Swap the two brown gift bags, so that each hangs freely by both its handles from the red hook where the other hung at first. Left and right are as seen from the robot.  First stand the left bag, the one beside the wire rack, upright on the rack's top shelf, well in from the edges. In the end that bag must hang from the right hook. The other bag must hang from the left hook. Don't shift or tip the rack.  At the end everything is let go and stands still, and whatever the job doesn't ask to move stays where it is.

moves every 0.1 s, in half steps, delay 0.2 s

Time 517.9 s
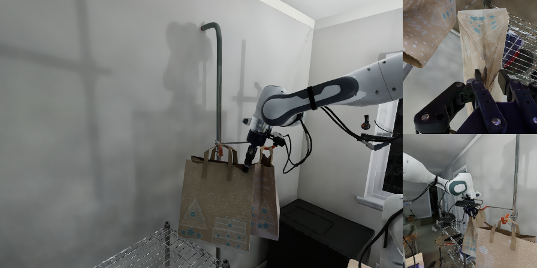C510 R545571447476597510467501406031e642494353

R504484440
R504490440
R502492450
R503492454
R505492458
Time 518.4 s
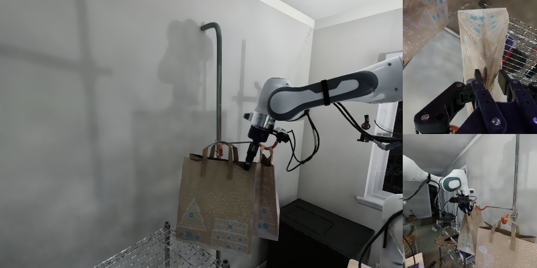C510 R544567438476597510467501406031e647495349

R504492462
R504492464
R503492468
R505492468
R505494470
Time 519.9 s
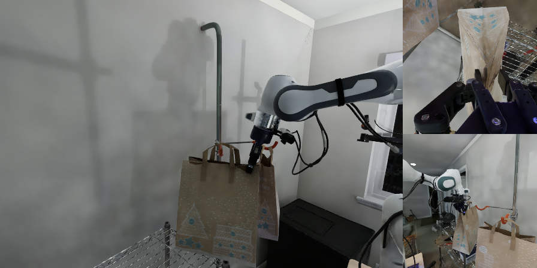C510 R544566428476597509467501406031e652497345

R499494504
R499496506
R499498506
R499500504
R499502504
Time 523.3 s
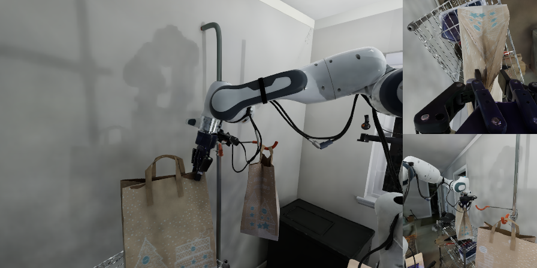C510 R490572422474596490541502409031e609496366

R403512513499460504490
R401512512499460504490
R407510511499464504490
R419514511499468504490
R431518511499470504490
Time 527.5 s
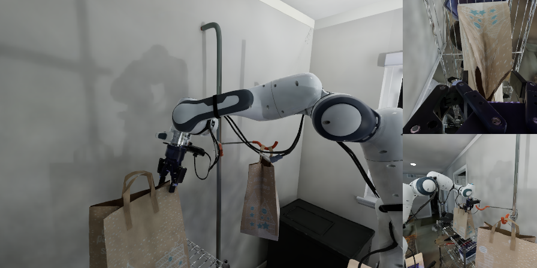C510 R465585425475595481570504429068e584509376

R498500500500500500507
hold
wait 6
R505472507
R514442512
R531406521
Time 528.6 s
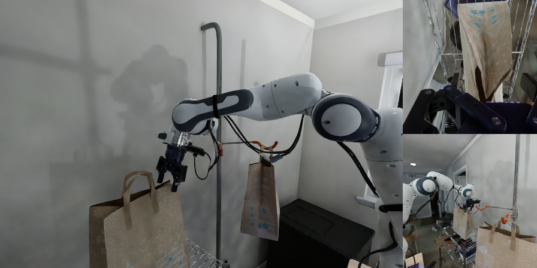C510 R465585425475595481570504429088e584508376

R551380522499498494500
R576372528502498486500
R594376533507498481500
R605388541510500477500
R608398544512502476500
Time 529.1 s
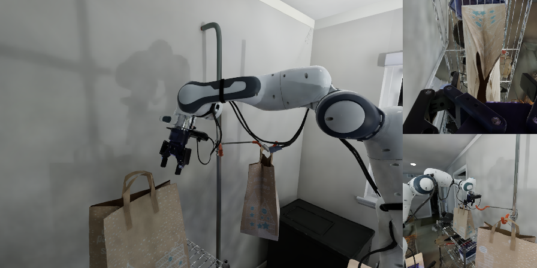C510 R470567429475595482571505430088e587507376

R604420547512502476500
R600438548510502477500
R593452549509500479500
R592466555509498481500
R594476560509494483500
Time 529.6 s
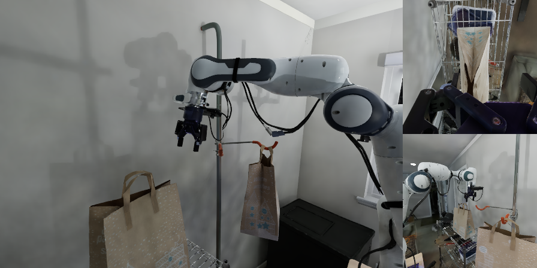C510 R486550436484598488572503431088e592504376

R594480560508492487500
R597486562508492487500
R599492563508492487500
R600496561506490487500
R600502557506490489500
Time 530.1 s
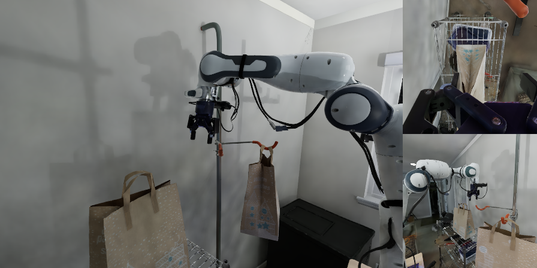C510 R500545449489599493575504433088e596503378

R602504557504490488500
R601506553504492488500
R603504553506492489500
R603504553506490489500
R599504550506490489500
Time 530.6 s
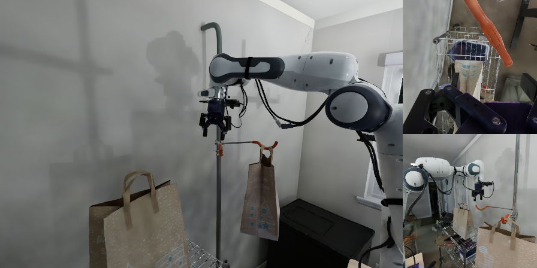C510 R514545462492600497578504438088e599502380

R599504552506490489500
R597506554506490489500
R597506554506492491500
R594506556506492491500
R594504556508492491500
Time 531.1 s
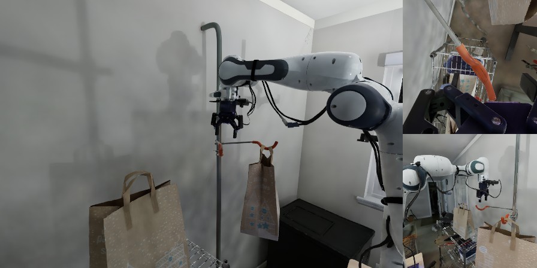C510 R529545473496600500582503442088e603501381

R592504557508490491500
R590504559507490493500
R590504559507490493500
R589504561507492493500
R589506563509492491500
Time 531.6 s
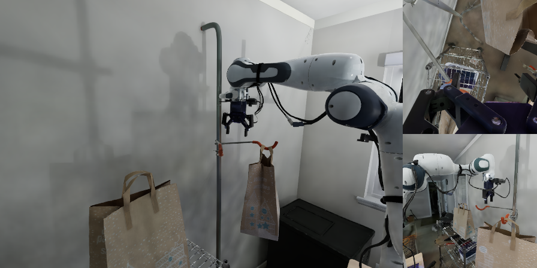C510 R542545484499600503585503447088e605501383

R587506565509492491500
R585508564508490491500
R585508564508490491500
R586508569508492491500
R584508570508492489500
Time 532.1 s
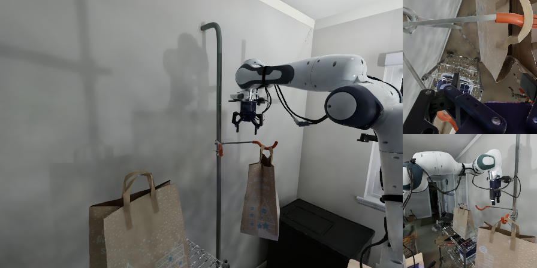C510 R558544496500600507588503452088e608502385

R584506572508492489500
R583504574508492489500
R583502574508492489500
R583502576508492489500
R583502578508490489500
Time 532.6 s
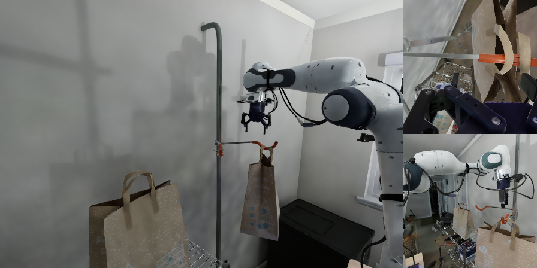C510 R571545506502599510590503456088e609503389

R581504576508490489500
R575520575503492492500
R569536574499494496500
R561546573494494499500
R546562564489496502500
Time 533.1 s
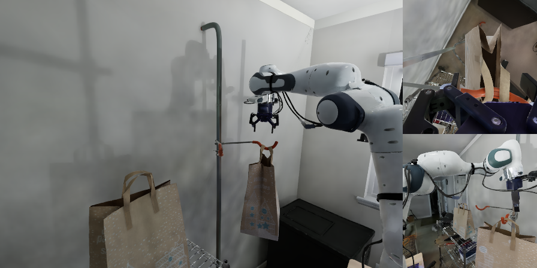C510 R585547518505599514592501462088e610506395

R532568554485498504500
R522566542483500503500
R514558529481500503500
R509540518485500504500
R510530514487500504500
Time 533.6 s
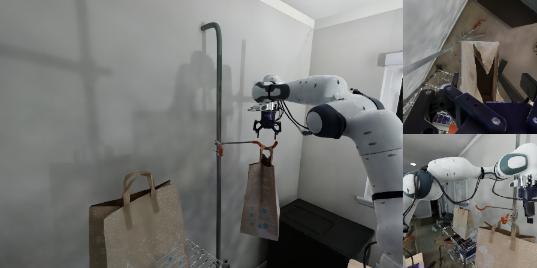C510 R592558527503600509593501463088e609513405

R511524508487500504500
R512520504487500504500
R512520504489500502500
R512520504489500502500
R510520502489500502500
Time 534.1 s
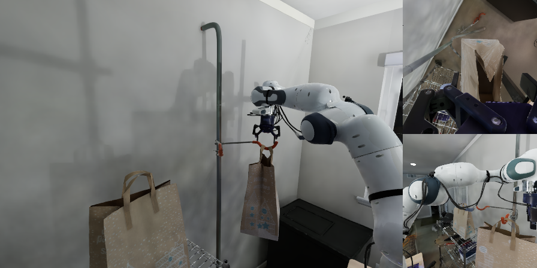C510 R592564530501600504593501463088e609519412

R510520502489500504500
R512518502489500502500e523530532
R512512500491500503500
R516506499494502501500
R521500495494504499500
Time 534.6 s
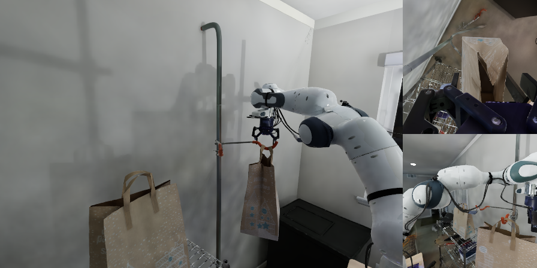C510 R591568532498600500594502465088e610523415

R521498493494504497500
R519498493495504495500
R519500493495504495500
R515502496497504495500
R511502498
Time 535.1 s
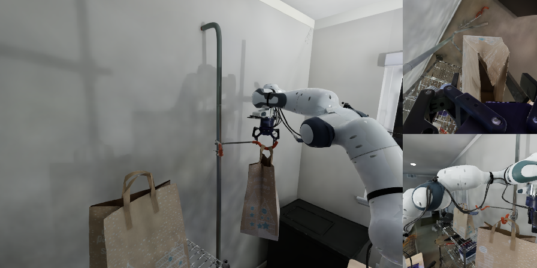C510 R592568531498600499594501465088e612524417

R504502499
hold
hold
hold
hold
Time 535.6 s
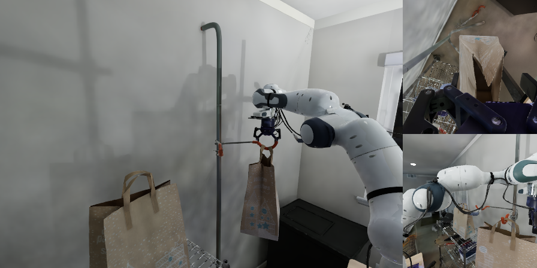C510 R594568531499600498593500464088e612524417

hold
R503530496498502500500
R507560495498504500500
R507558495
R505570495500504500500
R501572492
R500572490
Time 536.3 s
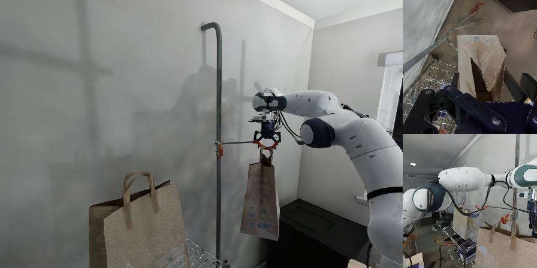C510 R595574531500600496593499462088e612524417

R500570486
R501546482502502500460
R501522482502502500460
R501504484504502501460
R500496486504500501460
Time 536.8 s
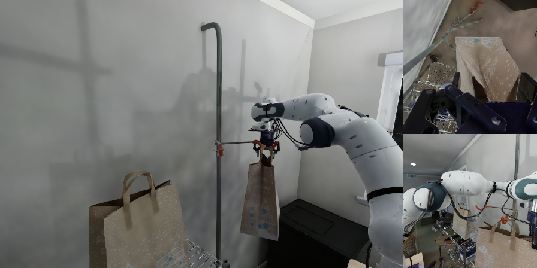C510 R595587532500600495592498461081e611524417

R502494488506500501460
R502498488504500501460
R502504486502500500460
R505514483498500500460
R507524483496502499469
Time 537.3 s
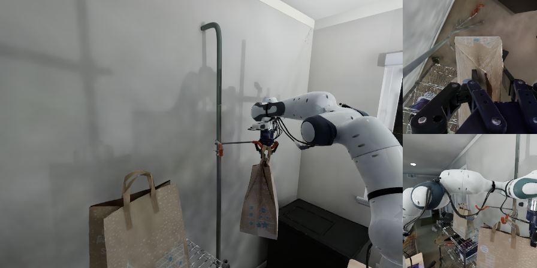C510 R594584532500600498592500461031e611521415

R508526489496502499471
R505522495496500499471
R502512498498500500471
R499504504
R499498506
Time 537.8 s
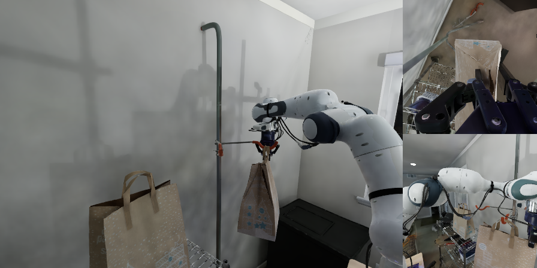C510 R595587529500600496592499460029e611519413

R499498506
R499498506
R499476508
R498454512504500501490
R507434509e516496501
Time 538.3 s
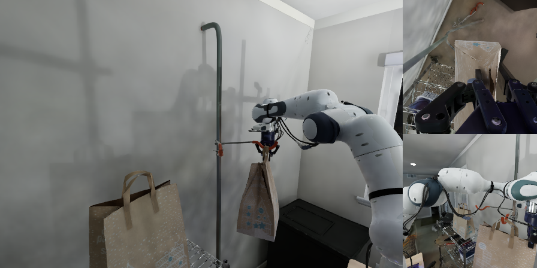C510 R595587529500600497592499460029e612519412

R516422501504500501490e521490497
R533426481
R548432467
R558446455
R563460445494500501490
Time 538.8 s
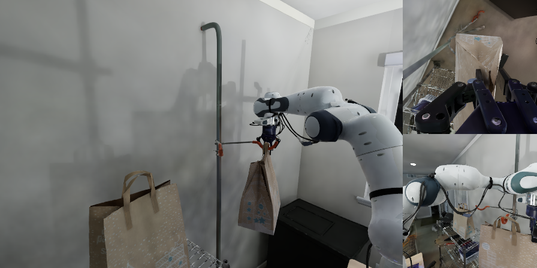C510 R597577532500600502592500461028e613517411

R546478451492496501490
R543486448491496503490
R540492450491494503490
R542494452494494501490
R537494459494494501490
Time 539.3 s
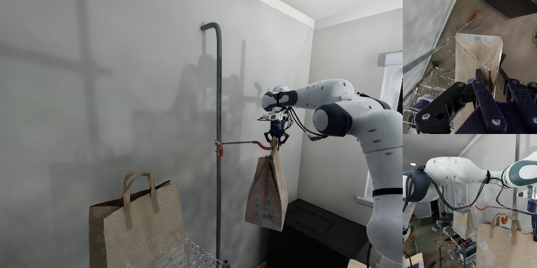C510 R607571526500600502591501459028e617512406

R532494465496496501490
R525494470e524480476
R525496474e524482477
R522494477
R520494479
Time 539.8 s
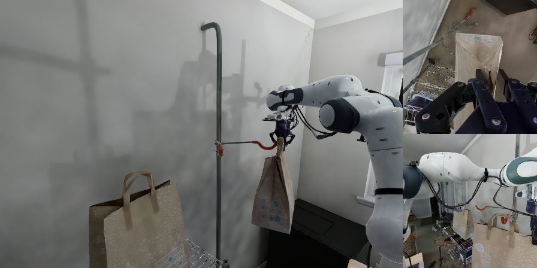C510 R613570522501600500591499459028e619509403

R517494480
R515494482
R510494485
R506496489
R503496492
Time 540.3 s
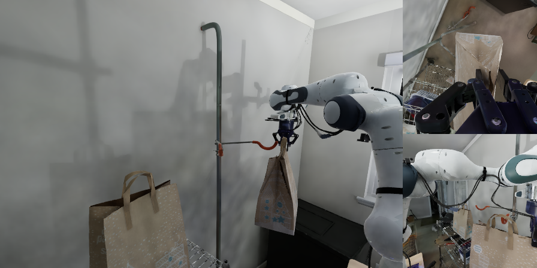C510 R616570520500600499591499458028e621507401

R503498494
R503496494
R503496494
R505496495
R503496496
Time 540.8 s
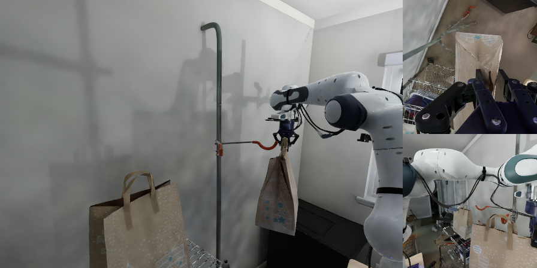C510 R616570519500600499591500459028e622507400

hold
hold
hold
hold
hold
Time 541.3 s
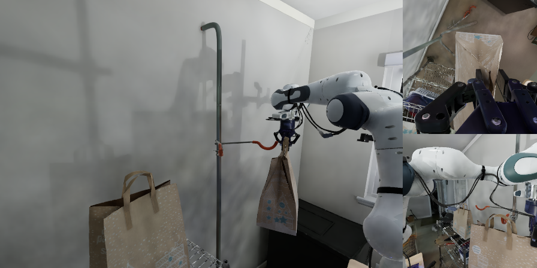C510 R616569518500600499592500460028e623506399

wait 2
R502502472500510500490
R501504441498520502490
R501502443498520502490
R500498425498524502490
R498498413500528502490
R496500400500534502490
R495502390498536502490
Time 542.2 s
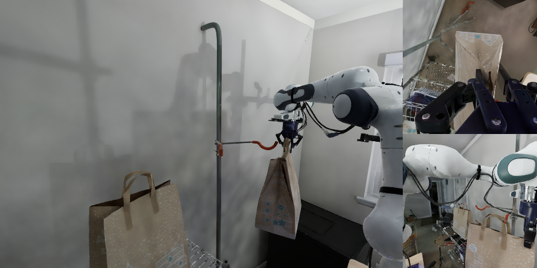C510 R617570511499600498588500453028e624502392

R494502386498536502490
R496502388498536502490
R491502389500538502490
R487502391500538502490
R483502392500538502490
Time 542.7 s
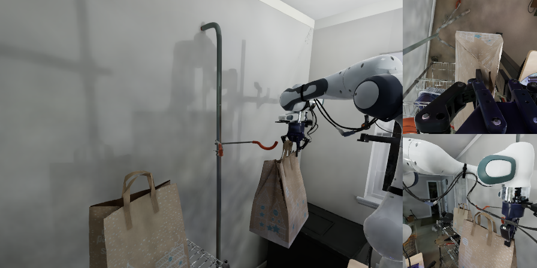C510 R617570492497600496576500436028e627496375

R474500395502540502490
R470498398502542502490
R469498406502540500490
R462496409504542501490
R457496412504544501490
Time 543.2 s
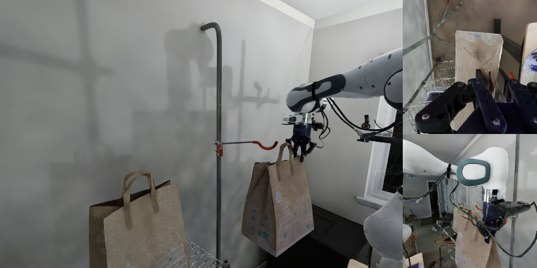C510 R613571473495600495561499420028e630493357

R456496418504542501490
R452496419506542503490
R448494421506542503490
R443494424505542505490
R437492423505544507490
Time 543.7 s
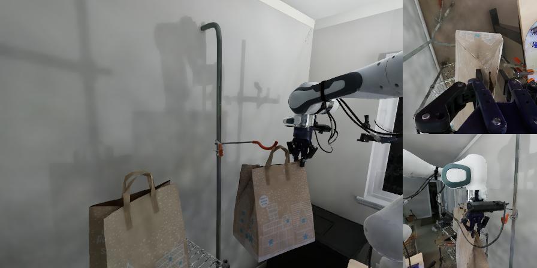C510 R607571459496600497543499410028e632494343

R433492422505544509490
R435490425503544509490
R433490426503544509490
R429488426503546509490e519526434
R434488433503542509490e519524444
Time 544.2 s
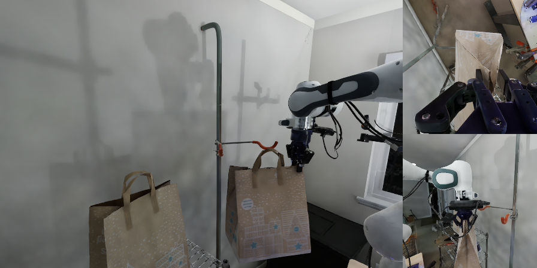C510 R597572444497600500520501402028e632497329

R422488441503540509490
R413486448502540511490
R415486460501536508490
R409486475501528508490
R400486490501522508490
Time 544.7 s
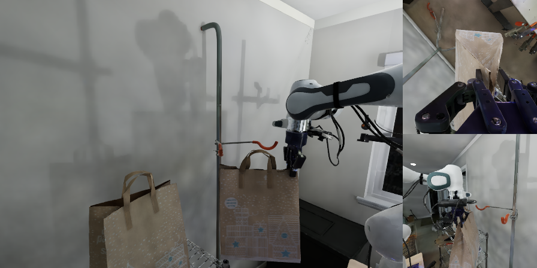C510 R584572432497600504495504400028e633501320

R393484497501518508490
R385482510499516508490
R379480519498514510490
R376478527496514510490
R375478535494514509490
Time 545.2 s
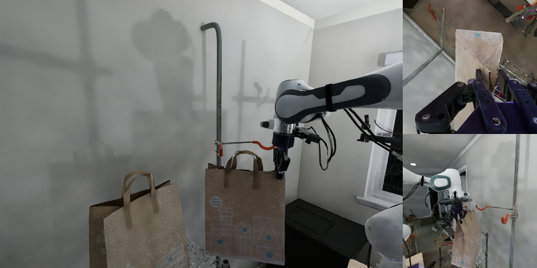C510 R571572430498600508487507401028e631501320

R376478543494514509490
R401478539494512509490
R429480551493508507490
R453480565493508507490
R471480580493506505490
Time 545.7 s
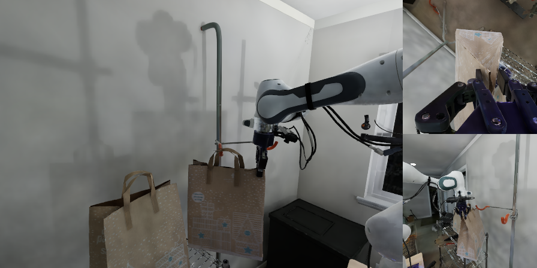C510 R553572434497600509482508402028e626497331

R478480590493504505490
R481484592491502505490
R483486592491500505490
R485492593491498505490
R487498591491496505490
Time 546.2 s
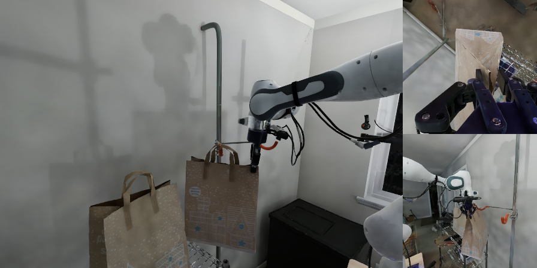C510 R552572446496600506480505402028e622494343

R489514581491496505490
R489524571493496505490
R487518555495498503490
R487520541
R489516531498500500490
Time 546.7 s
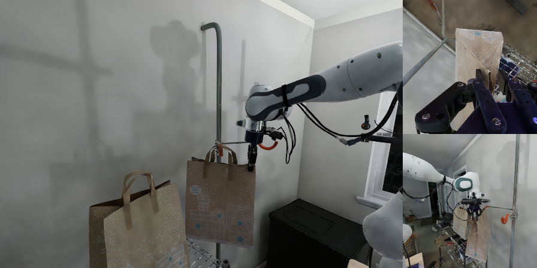C510 R552576456495600503482502402028e620493353

R490514525
R491510521498500500490
R489508518498500500490
R492510515498500498490
R492510515498502498490
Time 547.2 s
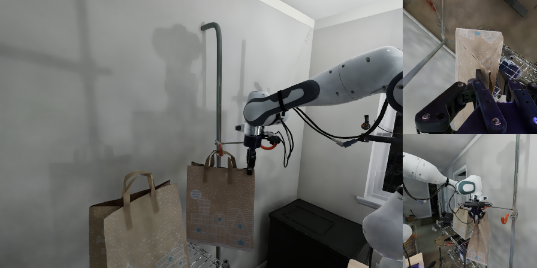C510 R552581458496600501483501401028e619493358

R492514513497502495490
R492516513497504495490
R490514513496504497490
R490508513
R490504513
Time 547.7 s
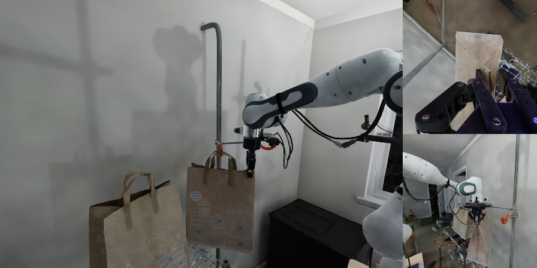C510 R553583459499600501485501401028e619494360

R490500513
R490498513
R490498513
R490496511
R493496507
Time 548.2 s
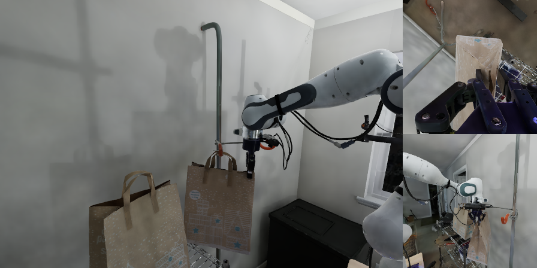C510 R553584459499600500484500401028e619494361

R495496503
R498496498
R501496496
R503496494
R505498495
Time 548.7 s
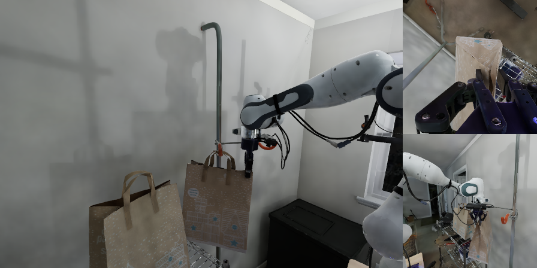C510 R551584461498600500482500402028e618494363

R505498495
R507498495
R507498497
R505498497
R502498498
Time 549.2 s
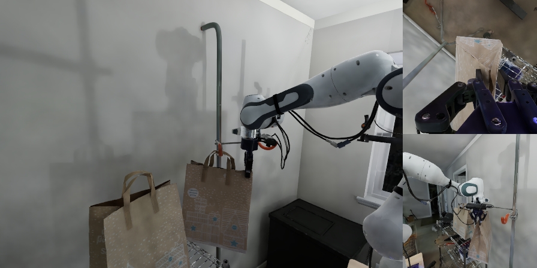C510 R551584460499600500483500402028e618494363

R502498498
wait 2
R502498498502500500540
R500498498502500500540
R500498498500500500540
R500500498500500500540
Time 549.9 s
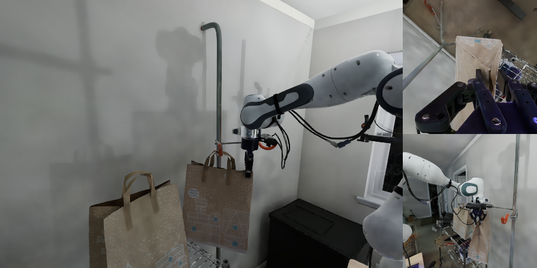C510 R551584460499600500482499402032e618494363

R502504498500500500540
R502504498500500500535
R502504498500500500527
R502504498500500500518
R502504498500500500510
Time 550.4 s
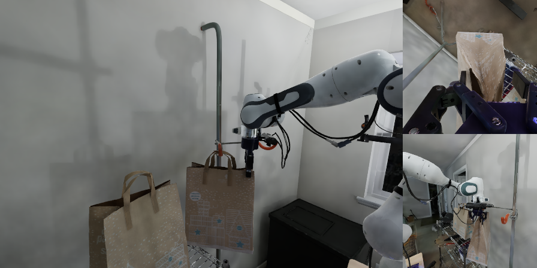C510 R551584460499600500482500402078e618494363

R500504498
hold
hold
hold
hold
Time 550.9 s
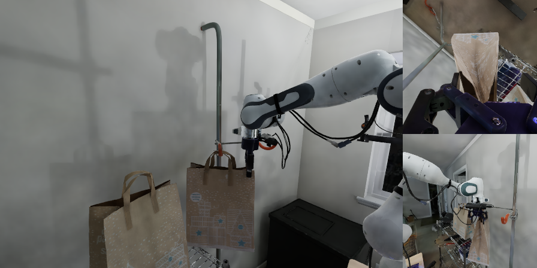C510 R552584460499600500482500402088e618494362

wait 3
R500470502
R500442502
R496402499500498500500
R494372499498494500500
R483356495497484504500
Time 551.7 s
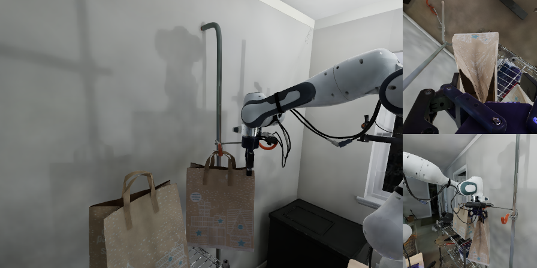C510 R552581460499600501482501402088e619494361

R473352494497474506500
R454364486495466507500
R436376482492460509500
R419410475490456511500
R407440475490452511500
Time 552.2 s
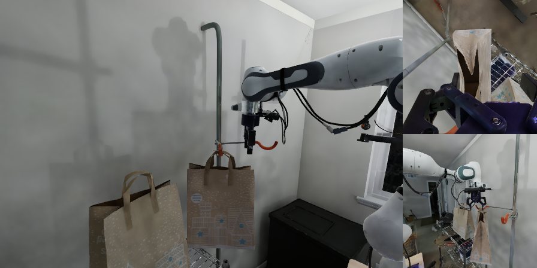C510 R549555458498600504493504400088e619493358

R416470480489460508500
R412488482487462506500
R408496479487462506500
R406498479489462506500
R403496476489460504500
